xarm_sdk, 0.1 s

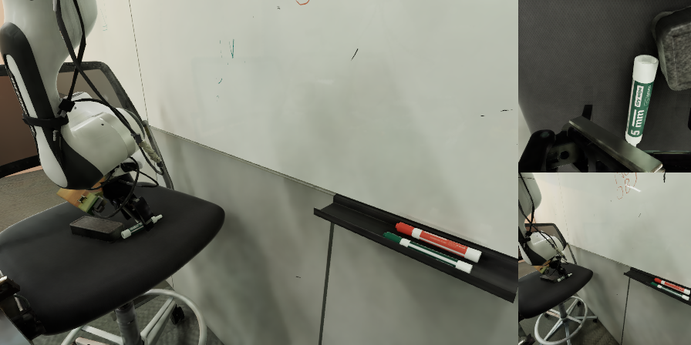R 506 255 -105, 29 0 -96, 1 100 0, 89. Camera 163 -375 301, 75 54 -38, 58 -81 -1
arm.set_servo_cartesian([505.7, 255.2, -105.2, -179.9, 16.8, 179.5])
arm.set_gripper_position(850)

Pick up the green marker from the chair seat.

arm.set_servo_cartesian([506.8, 256.6, -108.8, -180.0, 16.8, 179.1])
arm.set_gripper_position(466)
